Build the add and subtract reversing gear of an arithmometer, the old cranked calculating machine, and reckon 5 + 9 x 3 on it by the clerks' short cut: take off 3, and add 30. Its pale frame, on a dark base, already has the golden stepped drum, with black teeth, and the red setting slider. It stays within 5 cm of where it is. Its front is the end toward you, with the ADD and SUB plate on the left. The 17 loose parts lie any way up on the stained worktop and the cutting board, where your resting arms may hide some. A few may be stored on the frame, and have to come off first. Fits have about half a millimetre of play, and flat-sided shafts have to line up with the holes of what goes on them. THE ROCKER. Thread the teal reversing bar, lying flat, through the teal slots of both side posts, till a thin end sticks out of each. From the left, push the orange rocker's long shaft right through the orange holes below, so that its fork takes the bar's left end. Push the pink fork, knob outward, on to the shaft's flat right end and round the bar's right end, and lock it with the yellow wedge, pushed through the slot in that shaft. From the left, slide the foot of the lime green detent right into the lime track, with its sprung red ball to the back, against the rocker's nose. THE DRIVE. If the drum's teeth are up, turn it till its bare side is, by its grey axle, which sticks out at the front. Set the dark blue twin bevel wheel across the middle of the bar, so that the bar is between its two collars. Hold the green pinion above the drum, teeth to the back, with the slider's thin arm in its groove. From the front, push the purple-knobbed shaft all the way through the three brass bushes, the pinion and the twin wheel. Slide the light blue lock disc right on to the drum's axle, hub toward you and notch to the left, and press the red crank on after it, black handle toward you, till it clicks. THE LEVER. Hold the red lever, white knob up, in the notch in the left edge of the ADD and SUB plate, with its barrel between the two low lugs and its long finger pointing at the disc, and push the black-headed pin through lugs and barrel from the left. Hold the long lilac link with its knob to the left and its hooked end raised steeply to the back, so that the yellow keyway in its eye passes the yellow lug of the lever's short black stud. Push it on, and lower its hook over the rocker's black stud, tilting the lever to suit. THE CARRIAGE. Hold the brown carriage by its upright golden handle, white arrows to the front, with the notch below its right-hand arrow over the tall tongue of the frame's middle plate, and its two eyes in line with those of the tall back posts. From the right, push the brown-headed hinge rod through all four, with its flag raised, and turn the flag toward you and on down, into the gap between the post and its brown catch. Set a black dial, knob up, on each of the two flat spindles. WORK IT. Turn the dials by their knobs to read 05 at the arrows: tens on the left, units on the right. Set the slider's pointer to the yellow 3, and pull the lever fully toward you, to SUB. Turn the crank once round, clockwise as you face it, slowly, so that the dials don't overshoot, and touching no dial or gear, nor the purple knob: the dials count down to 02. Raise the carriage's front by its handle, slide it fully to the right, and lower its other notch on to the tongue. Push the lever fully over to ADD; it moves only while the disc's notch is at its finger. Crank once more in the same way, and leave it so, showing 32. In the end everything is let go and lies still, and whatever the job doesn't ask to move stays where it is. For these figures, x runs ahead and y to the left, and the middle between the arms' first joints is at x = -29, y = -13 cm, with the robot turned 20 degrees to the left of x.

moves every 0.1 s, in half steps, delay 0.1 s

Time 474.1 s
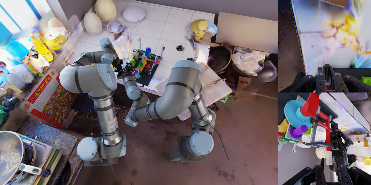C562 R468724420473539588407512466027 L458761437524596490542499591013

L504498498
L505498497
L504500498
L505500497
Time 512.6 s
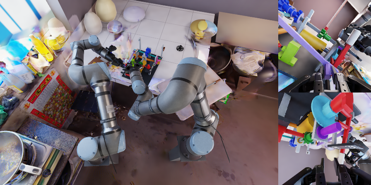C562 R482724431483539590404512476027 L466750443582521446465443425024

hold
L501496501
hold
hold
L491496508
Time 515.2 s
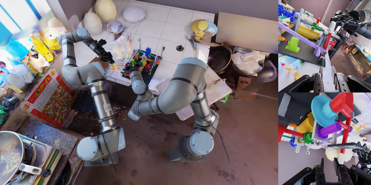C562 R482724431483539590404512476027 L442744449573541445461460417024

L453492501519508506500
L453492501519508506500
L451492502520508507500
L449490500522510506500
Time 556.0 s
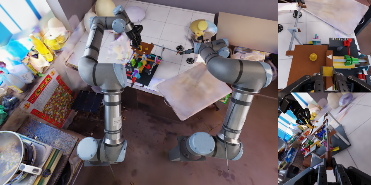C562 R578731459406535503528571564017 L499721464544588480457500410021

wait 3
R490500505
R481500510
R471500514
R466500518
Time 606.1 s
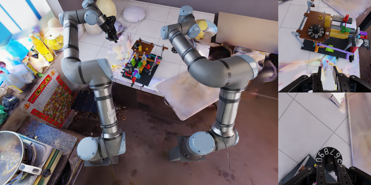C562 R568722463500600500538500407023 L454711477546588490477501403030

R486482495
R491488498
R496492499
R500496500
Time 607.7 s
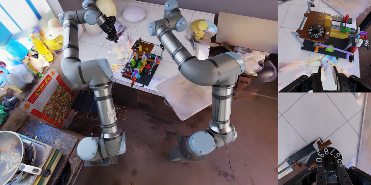C562 R542715468500600501556501417023 L454711477546588490477501403030

R281480506500448500490
R337488500500462500490
R396494496500476500490
R445500496499486499490
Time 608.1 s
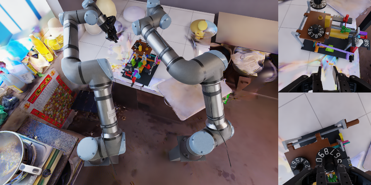C562 R517712469500600501572501431023 L454711477546588490477501403030

R473502497499494499490
R486504498
R493504499
R496504499
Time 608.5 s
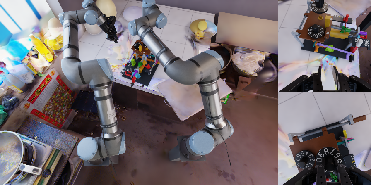C562 R512711469500600501575501434023 L454711477546588490477501403030

hold
hold
hold
hold
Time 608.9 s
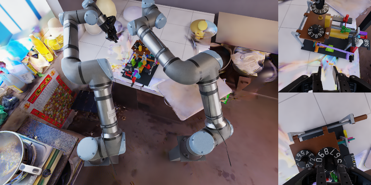C562 R511712469500600501575500434023 L454711477546588490477501403030

hold
R503510500
R503518500
R503520500
R503524500
R500524500
R500524500
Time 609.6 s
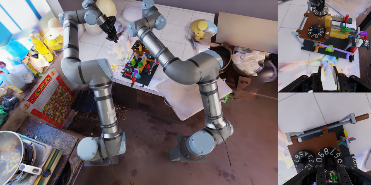C562 R512715469500600501575500434023 L454711477546588490477501403030

R500518500
R500518500
R500516500
R500518500
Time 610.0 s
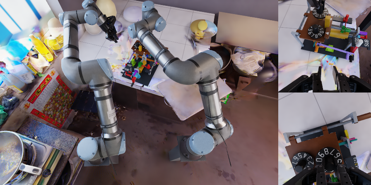C562 R512717469500600501575500434023 L454711477546588490477501403030

R500516500
R501514499
R501512499
R501512499
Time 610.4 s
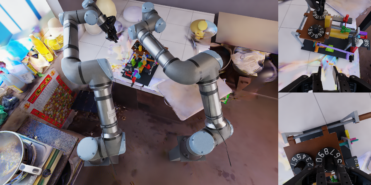C562 R512719469500600501575500434023 L454711477546588490477501403030

R500512500
R500510500
R500508500
R500508500
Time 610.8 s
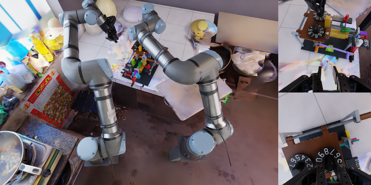C562 R512721469500600501575500434023 L454711477546588490477501403030

R500508500
R500508500
R500508500
R500508500
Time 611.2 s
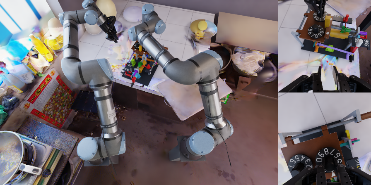C562 R512722469500600501575501434023 L454711477546588490477501403030

R500508500
R500508500
R500510500
R500508500
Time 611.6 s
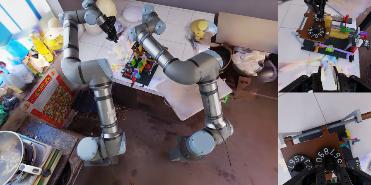C562 R512722469500600501575501434023 L454711477546588490477501403030

R500508500
R500508500
R500508500
R500510500
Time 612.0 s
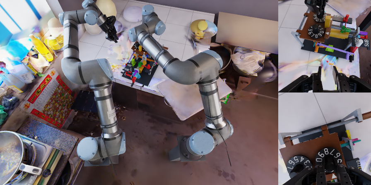C562 R512723469500600501575501434023 L454711477546588490477501403030

R500508500
R500506500
hold
hold
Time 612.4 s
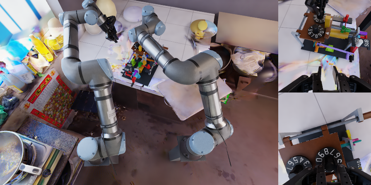C562 R512724469500600501575501434023 L454711477546588490477501403030

hold
hold
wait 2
R500502500500516500490
R500502500500532500490
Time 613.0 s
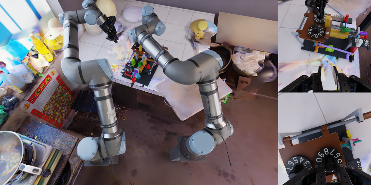C562 R512724469500600501575501434023 L454711477546588490477501403030

R500502500500546500490
R500500500500556500490
R501500499500562500490
R501500499499564499490
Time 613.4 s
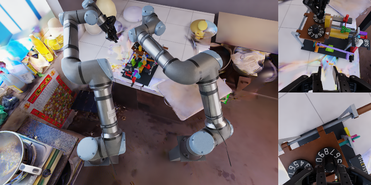C562 R512724469500600501565501424023 L454711477546588490477501403030

R501500499499566499490
R501500499499566499490
R500500500499566499490
R500500500500566500490
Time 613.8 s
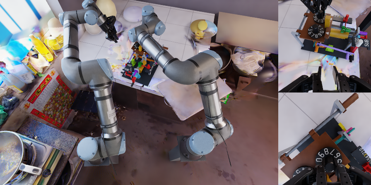C562 R512724469500600501540500408023 L454711477546588490477501403030

R500500500500566500490
R500500500500568500490
R500500500500568500490
R500500500500568500490
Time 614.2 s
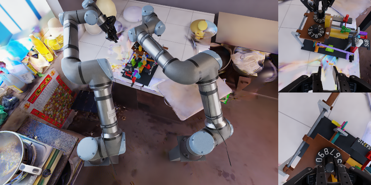C562 R512724469501600501513500401023 L454711477546588490477501403030

R500500500500566500490
R500500500500566500490
R500500500500566500490
R500500500500566500490
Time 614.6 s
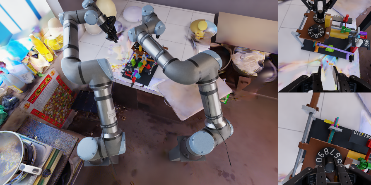C562 R512724469501600500485501401023 L454711477546588490477501403030

R500500500500550500490
R500500500499534499490
R500500500499520499490
R500500500499510499490
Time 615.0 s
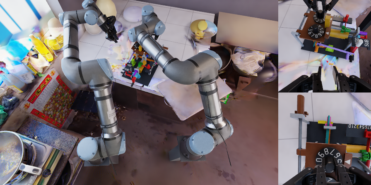C562 R512724469501600500463501407023 L454711477546588490477501403030

hold
hold
hold
hold
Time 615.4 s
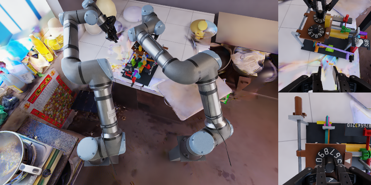C562 R512724469501600500460500408023 L454711477546588490477501403030

R500500500501498501490
R500500500501494501490
R500500500501494501514
R501500499501494501509
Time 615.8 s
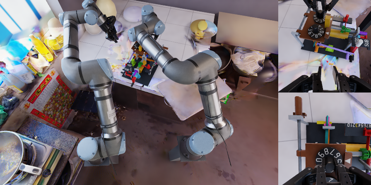C562 R512724469501600500461500408023 L454711477546588490477501403030

R501500499500496500509
R501500499500498500509
R501500499500500500508
hold
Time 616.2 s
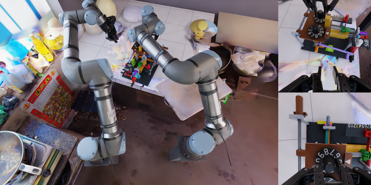C562 R512724469501600500462501407033 L454711477546588490477501403030

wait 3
R499496501
R499496501
hold
hold
R500486500
R500474500
R500464500
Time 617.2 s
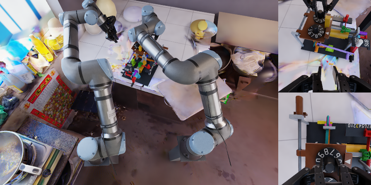C562 R512724469501600500462501407031 L454711477546588490477501403030

R500458500
R500460500
R501460493
R501462487
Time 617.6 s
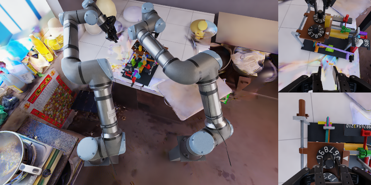C562 R512719469501600500462501407031 L454711477546588490477501403030

R502460480
R500464479
R500474470
R501484463
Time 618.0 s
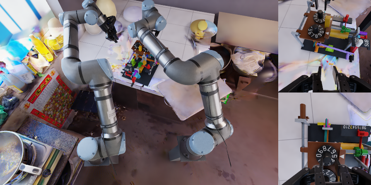C562 R512714468501600501462501408031 L454711477546588490477501403030

R502494456500502500500
R503498452
R504500450
R503502449
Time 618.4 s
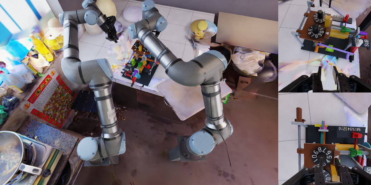C562 R512712463501600501461501408031 L454711477546588490477501403030

R502502459
R502506459497502500500
R502510459
R502514456
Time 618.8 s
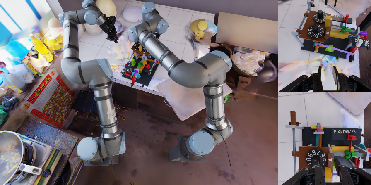C562 R512712458501600501461501408031 L454711477546588490477501403030

R504516453
R503518452
R504518450500502500500
R504518450
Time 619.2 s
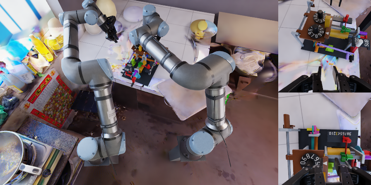C562 R513713453500600500460500408031 L454711477546588490477501403030

R502516459
R502520462
R502524462
R502528462
